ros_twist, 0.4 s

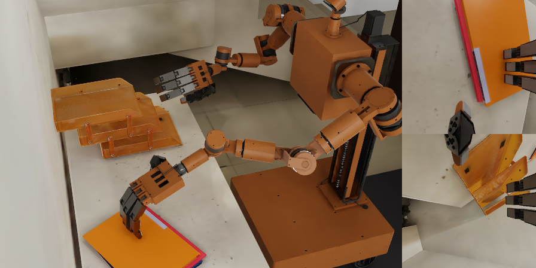R 570 -344 120, 60 -44 -67, -71 10 -70, 114, tips -129 -30 147, -227 -162 111, -203 -195 108, -176 -221 96. L 810 242 66, -31 -23 -92, 42 84 -35, 115, tips -132 41 142, -209 172 110, -184 201 103, -152 224 100. Base. Head 0 42. Camera 1028 1543 1374, -23 -76 -61, -96 29 0

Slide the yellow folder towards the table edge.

right_twist: {linear: {x: 0.000, y: 0.000, z: 0.000}, angular: {x: 0.00, y: 0.00, z: 0.00}}
right_gripper: {position: 0.114}
right_thumb: {thumb_x: 0.000, thumb_y: 0.000, thumb_z: 0.000}
right_index: {index_x: 0.000, index_y: 0.000, index_z: 0.000}
right_middle: {middle_x: 0.000, middle_y: 0.000, middle_z: 0.000}
right_ring: {ring_x: 0.000, ring_y: 0.000, ring_z: 0.000}
left_twist: {linear: {x: -0.204, y: -0.052, z: -0.002}, angular: {x: -0.01, y: -0.01, z: 0.29}}
left_gripper: {position: 0.114}
left_thumb: {thumb_x: 0.000, thumb_y: 0.000, thumb_z: 0.000}
left_index: {index_x: 0.000, index_y: 0.000, index_z: 0.000}
left_middle: {middle_x: -0.001, middle_y: 0.000, middle_z: -0.003}
left_ring: {ring_x: -0.002, ring_y: 0.001, ring_z: -0.003}
cmd_vel: {linear: {x: 0.001, y: 0.000}, angular: {z: 0.001}}
head: {pan: 0.00, tilt: 0.00}
